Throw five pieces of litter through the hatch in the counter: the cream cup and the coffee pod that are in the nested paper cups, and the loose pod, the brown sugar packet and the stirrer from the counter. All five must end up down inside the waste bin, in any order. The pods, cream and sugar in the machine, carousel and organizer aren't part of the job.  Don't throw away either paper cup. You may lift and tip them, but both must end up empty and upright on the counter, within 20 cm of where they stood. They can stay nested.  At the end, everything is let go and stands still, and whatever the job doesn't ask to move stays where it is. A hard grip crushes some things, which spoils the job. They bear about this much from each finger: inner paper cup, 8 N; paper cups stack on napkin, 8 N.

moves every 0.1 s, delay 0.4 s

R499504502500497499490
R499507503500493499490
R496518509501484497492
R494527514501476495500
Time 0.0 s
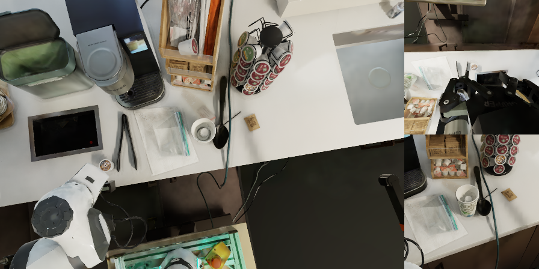C582 R416706239480597510403481486088e485616130

R492537521501467493500
R490544526501462491500
R487547530501458491500
R485549532501456491500
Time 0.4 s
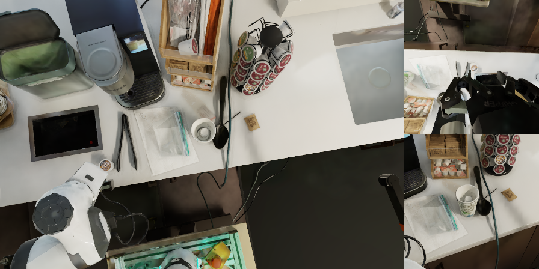C582 R416709239481598508404483478077e484615132

R485549533500455491500
R485548534501456490500
R486543532501460491500
R486538530501464493500
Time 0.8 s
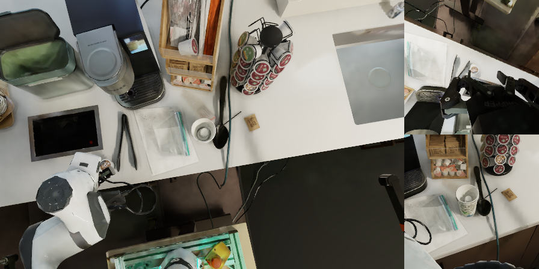C582 R414721244487599504417491445078e480612146

R488527524501473495500
R490518520501480496500
R493507516501488498500
R495500512501492499500
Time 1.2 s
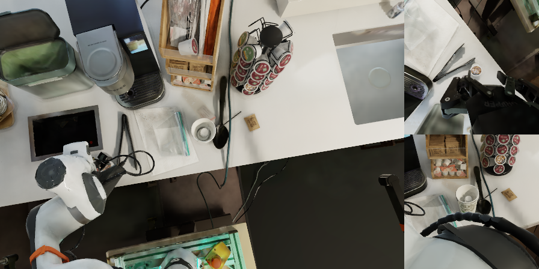C582 R412736250496600500446498416078e472612163

R496497510501495500500
R498496508502497500500
R499496507
R499496507
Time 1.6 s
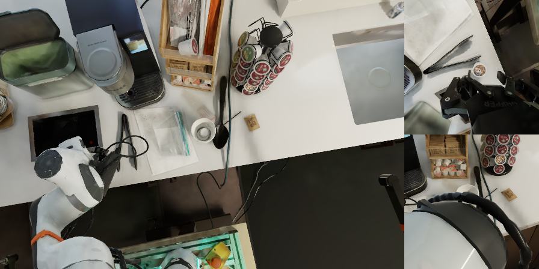C582 R410743254500600499462499407078e468614172

R499497506
R499498504
R499499502
hold
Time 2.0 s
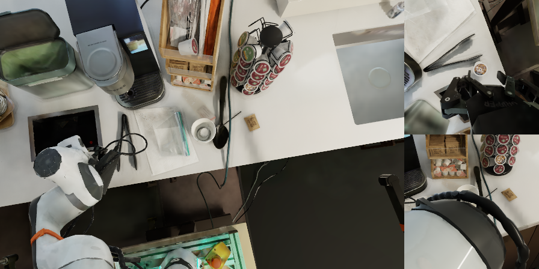C582 R410742255500600499464499407078e468614172

hold
hold
hold
R501511500
